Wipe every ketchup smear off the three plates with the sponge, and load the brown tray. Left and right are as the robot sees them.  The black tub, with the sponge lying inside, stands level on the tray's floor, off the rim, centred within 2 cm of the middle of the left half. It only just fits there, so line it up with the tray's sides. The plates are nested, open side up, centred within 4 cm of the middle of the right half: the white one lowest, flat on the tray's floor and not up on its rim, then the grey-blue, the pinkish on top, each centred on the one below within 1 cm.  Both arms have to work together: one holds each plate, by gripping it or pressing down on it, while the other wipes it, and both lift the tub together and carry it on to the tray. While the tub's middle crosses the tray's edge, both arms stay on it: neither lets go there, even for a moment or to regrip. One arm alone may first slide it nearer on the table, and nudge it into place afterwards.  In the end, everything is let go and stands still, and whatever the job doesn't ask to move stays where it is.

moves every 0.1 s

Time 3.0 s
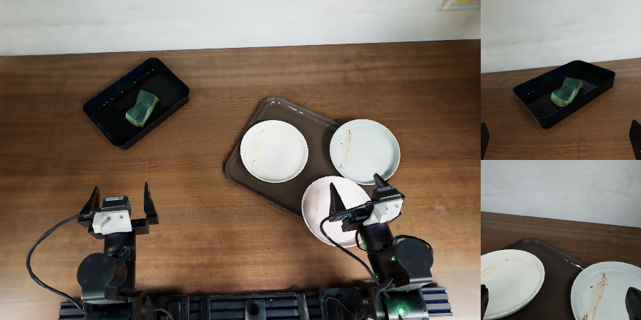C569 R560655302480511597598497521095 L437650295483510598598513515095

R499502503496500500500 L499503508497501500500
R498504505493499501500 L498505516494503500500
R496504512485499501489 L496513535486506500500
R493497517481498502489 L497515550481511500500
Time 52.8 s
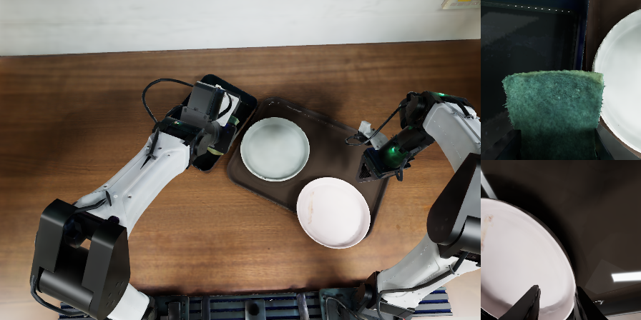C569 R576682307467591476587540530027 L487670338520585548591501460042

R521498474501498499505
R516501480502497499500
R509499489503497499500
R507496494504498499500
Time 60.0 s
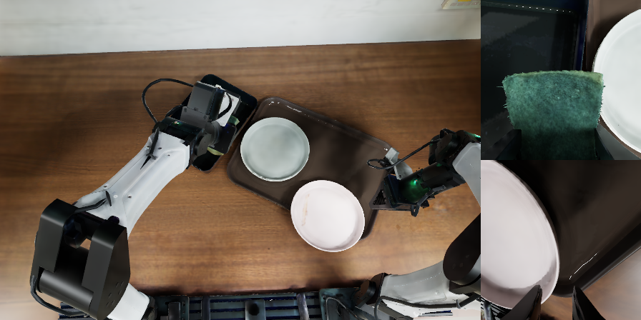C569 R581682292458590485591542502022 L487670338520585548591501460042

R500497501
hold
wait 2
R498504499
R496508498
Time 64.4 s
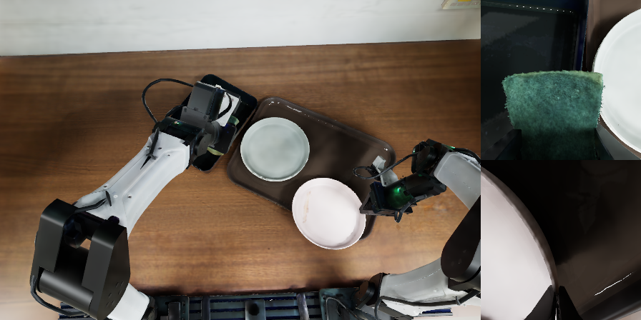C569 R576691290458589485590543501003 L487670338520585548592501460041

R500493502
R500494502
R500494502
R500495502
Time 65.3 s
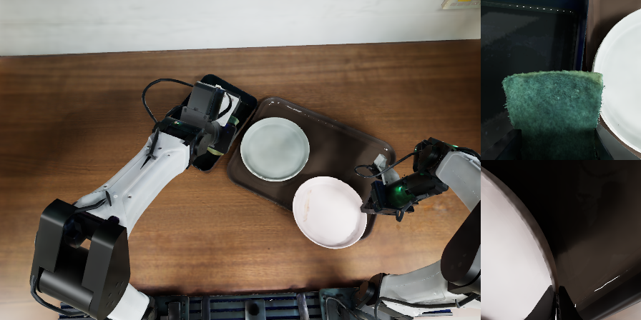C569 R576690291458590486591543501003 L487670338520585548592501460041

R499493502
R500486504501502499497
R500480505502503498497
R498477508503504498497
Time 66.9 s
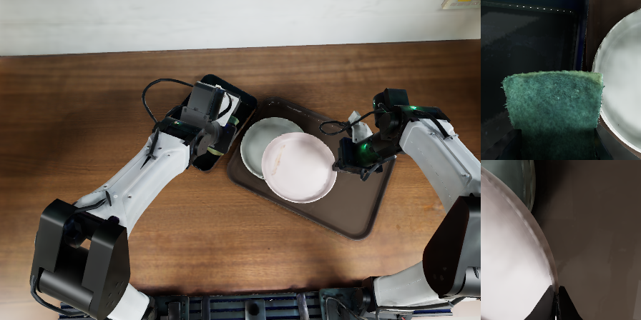C569 R556677315463593500593537497003 L487670338520585548592501460041

R482509525499507498497
R485510526500507498497
R484510526500506498497
R492510517499505498497
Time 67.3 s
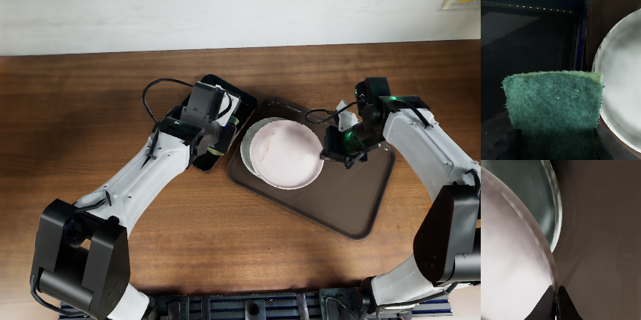C569 R549677322463593503593537494003 L487670338520585548592501460041

R494512515498504497497
R495513516499503497497
R494514516499503497497
R496514514499502498497
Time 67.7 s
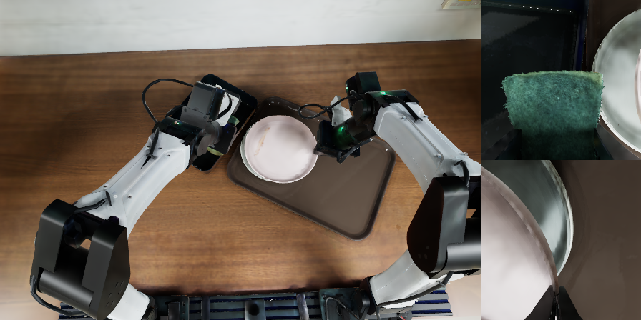C569 R546678325464593504593536492003 L487670338520585548592501460041

R498513513499502498497
R499512512499502498497
R498512511500502498497
R498513511
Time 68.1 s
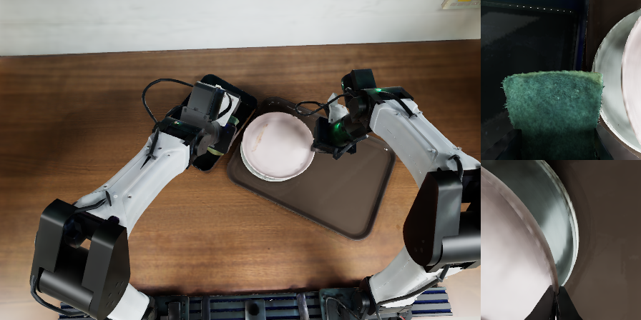C569 R545678328464593504593537491003 L487670338520585548592501460041

R498514511
R500514509499501497497
R501513507499501497497
R502511506
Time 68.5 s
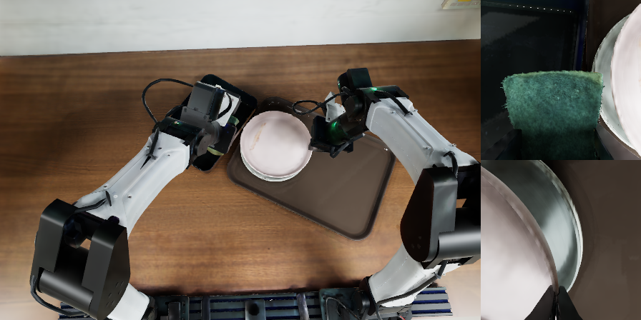C569 R544679329464593504593536491003 L487670338520585548592501460041

R503511506
R503511506
R503511505
R502509503
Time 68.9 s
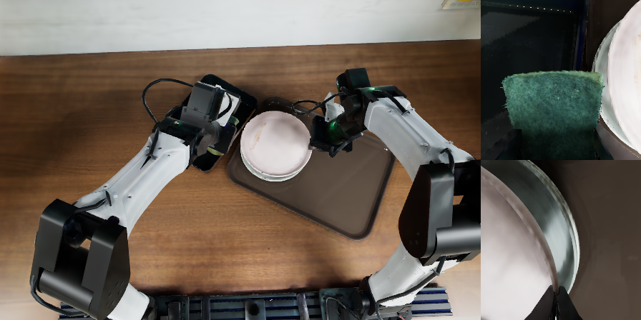C569 R544681329465594504593535490003 L487670338520585548592501460041

R501505502
R501502502
hold
hold
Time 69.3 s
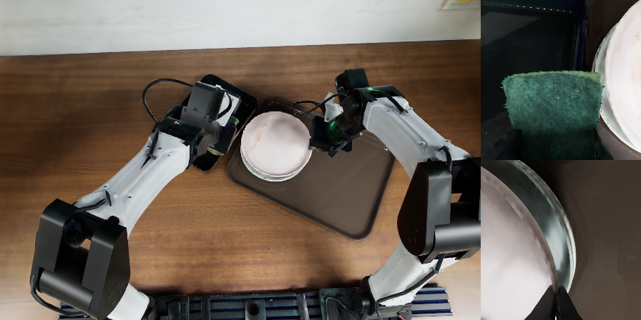C569 R544682330466594504593534490003 L487670338520585548592501460041

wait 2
R500502500
R500504500
R500508500499500498497 L513502499
R500512498 L526503498
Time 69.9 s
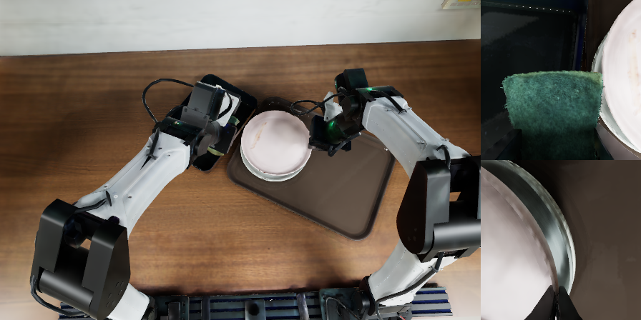C569 R544683331467594505594534490003 L488670337520585548591501459041

R501515498499500497497 L551506498
R501515497499500497497 L570509500
R501514493498500497497 L571513501
R501514490496500497497 L562516501500496499490
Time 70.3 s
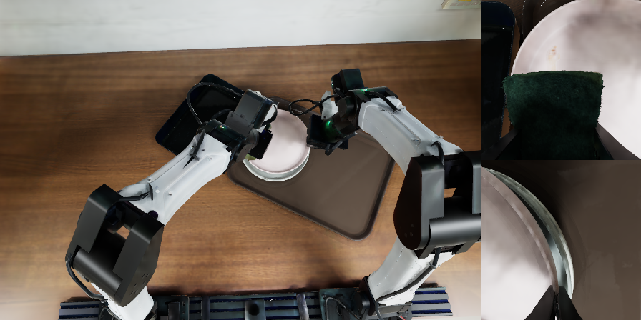C569 R544685333469595508594532491003 L510673336523585547589501455041

R502512488495500498497 L543522503500495500490
R502510489496500499497 L531527505501495500490
R502508489496500499497 L517533506501495500490
R502508489496500499497 L509536505501496500490
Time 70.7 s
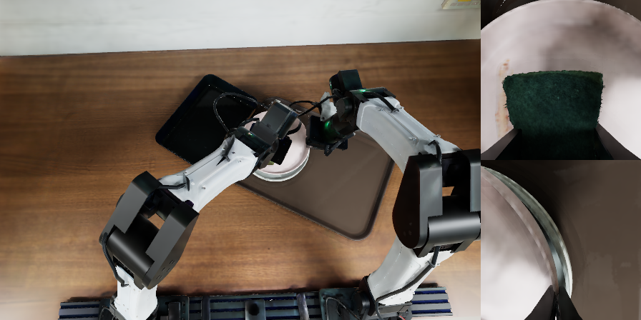C569 R544686333469595507595531491003 L519681336522585547590501457041

R502507490497500499497 L502536501500493501490
R502507490497500499497 L497541493498490502490
R501505493 L493536486497481503490
R500501498 L490527483497473503490
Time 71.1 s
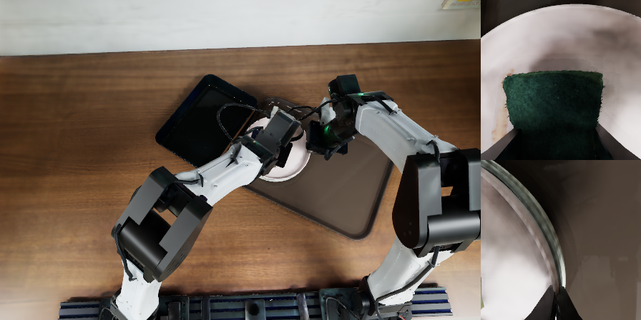C569 R545688330471596504595529490003 L520688337519584551594500465041

L486520490496484503490
R499498501 L482520498495498503490
R499498501 L485519507493515504490
R499498501 L489519514492526505490
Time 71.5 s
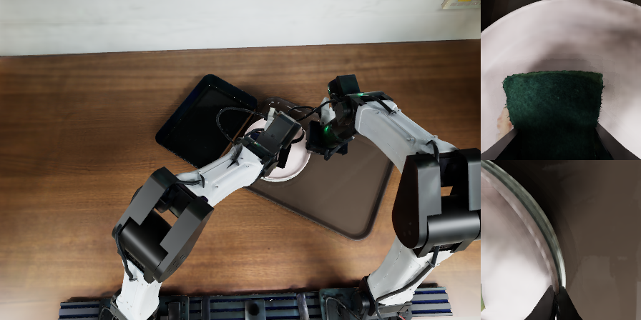C569 R545689330472596504595529489003 L519688336517585549595499469041

R499498501 L501517513493533506490
R499498500 L512517513494537507490
R498498499500497502497 L504517510497522506490
R497497499500497503497 L495516509499508503490
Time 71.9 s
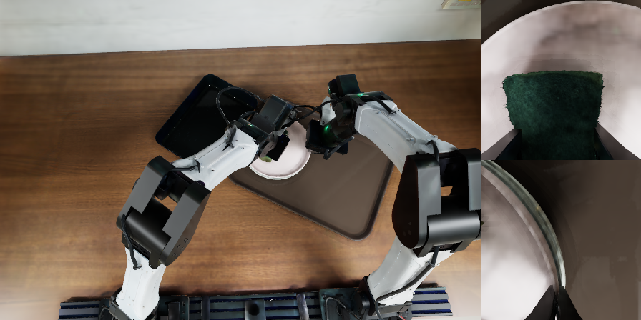C569 R545689331473596505595528487003 L521689340526588540584500446041

R496497499501497503497 L484516499500492501490
R496497499500498503497 L476516494501481500490
R496497499500498503498 L477516482500473501490
R496497500 L480516474499467503490
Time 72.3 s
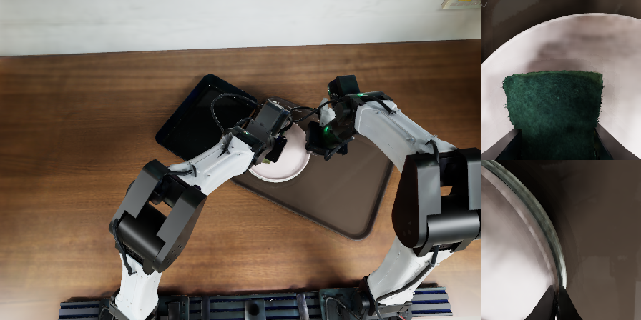C569 R545689330471596502595529492003 L518688339523585547590499457041

R498497502 L486517476499469504490
R499497504501503500498 L494518477499473502490
R499498505501504500498 L493517491496492502490
R500498505501504500498 L491517503493510502490
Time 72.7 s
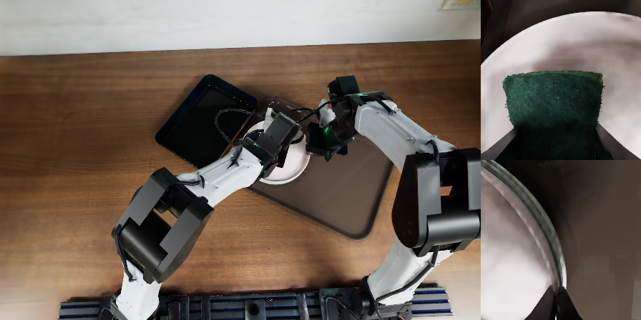C569 R544689329470595502595530493003 L517688337512584553597502475041

R500498505501504500498 L498517509491525503490
R500498504 L507517511491533504490
R501498501 L517518506493534505490
R501498500 L523519499494533504490
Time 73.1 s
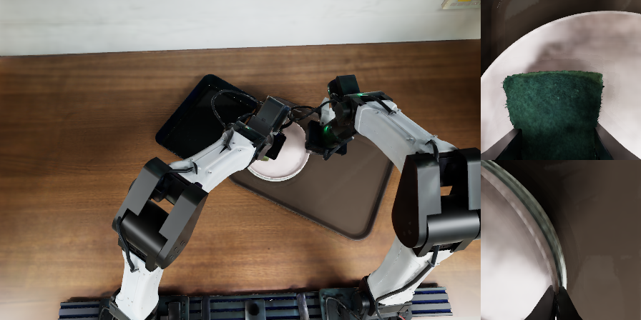C569 R544689330471595504595530488003 L518688342521587544588503452041

R501498500 L517518490498515501490
R500498500 L510516483501497497490
R499498500 L506506479501488496490
R498498500501497501497 L501494476499484497490
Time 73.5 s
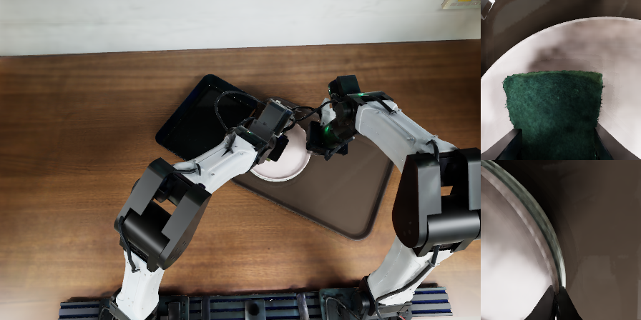C569 R545689330471596503595529489003 L520689341523585548588504452041

R499498502 L502475481498488497490
R499498502 L501459487498492498490
R502499502 L492450496500495498490
R504500502501501497498 L488442507504497496490
